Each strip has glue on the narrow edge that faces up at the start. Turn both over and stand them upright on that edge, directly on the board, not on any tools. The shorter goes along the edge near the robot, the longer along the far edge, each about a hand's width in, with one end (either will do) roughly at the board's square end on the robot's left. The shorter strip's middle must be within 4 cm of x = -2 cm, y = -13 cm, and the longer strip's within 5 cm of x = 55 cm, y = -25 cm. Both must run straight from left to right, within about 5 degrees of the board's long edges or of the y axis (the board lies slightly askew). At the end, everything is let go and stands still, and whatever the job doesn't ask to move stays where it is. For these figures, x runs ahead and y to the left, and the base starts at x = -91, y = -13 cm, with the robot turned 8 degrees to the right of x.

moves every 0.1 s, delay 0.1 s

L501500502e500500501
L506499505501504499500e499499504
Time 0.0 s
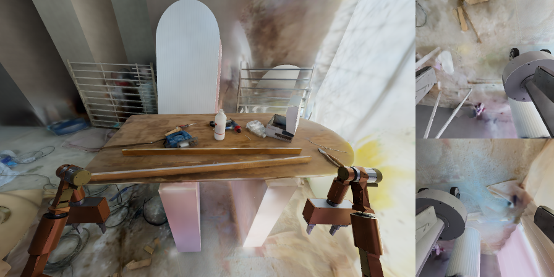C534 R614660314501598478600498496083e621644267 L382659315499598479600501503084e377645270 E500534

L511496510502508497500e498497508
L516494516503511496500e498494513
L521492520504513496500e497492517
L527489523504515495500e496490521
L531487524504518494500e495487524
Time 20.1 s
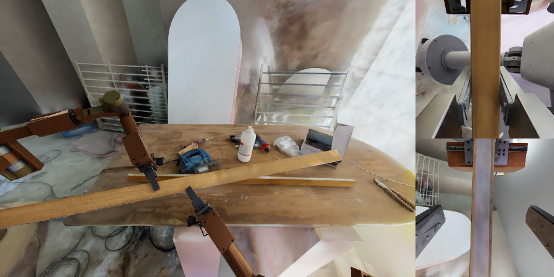C535 R486594315439452563513415448076e610653257 L461589317551556434517419444017e351557324 E500535

R506516477500500500508 L479475525517495505490
R504512483499500499505 L478479527522494506490
R502506492e502502484 L479481527523494506490
Re499502487 L480484526523494505490
L480485525522494505490
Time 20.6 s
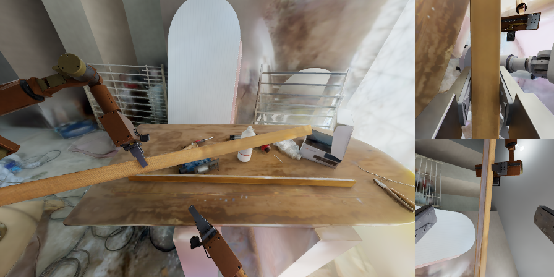C535 R488600307438453563512415449083e614654251 L451579329549578462530444423017e344544320 E500535

L480486524522494506490
L481486524523494506490
L482486525523494506490
Re498501491 L484487521519495505490
Re498501490 L486489517516496504490
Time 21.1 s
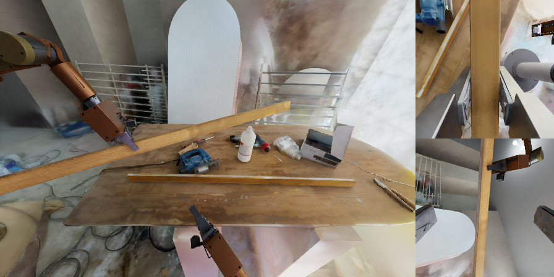C535 R488599307438453563513415449083e614654249 L441572342541591502542483411017e337534314 E500535

L490493513512497503490
L493495509508497502490
L497497505503498501490
L499499502e501504502
Le501505502
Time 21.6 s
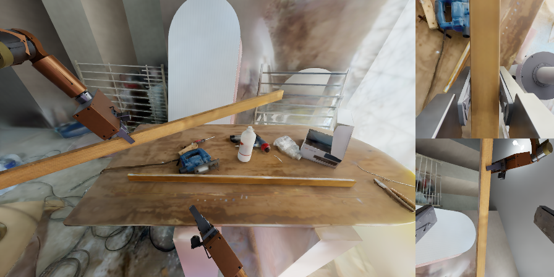C535 R488599307438453563512415449083e614654247 L436569347537591518546499411017e334532312 E500535

hold
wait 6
B504500494
B507499489
B510498484
B512497482
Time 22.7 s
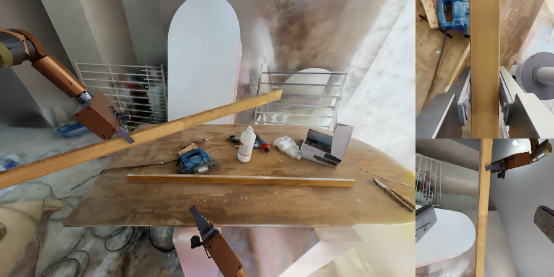C535 R488596308438453563512415449083e614651248 L437565348537591518547499411017e335529314 E500535

B513497480
B513496479
B513496479
B512496479
B512496479
